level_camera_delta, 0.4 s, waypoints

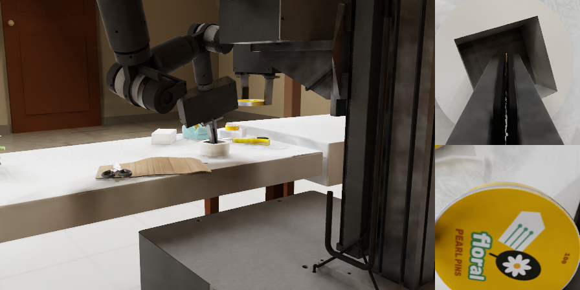R 111 115 1285, -1 100 0, 64 1 -77, 85. L -13 218 1227, 11 91 40, 87 -29 41, 0. Camera 265, 0 19 98, 100 0 0

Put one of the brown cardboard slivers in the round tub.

R498501499500500500489 L501503503500500500499
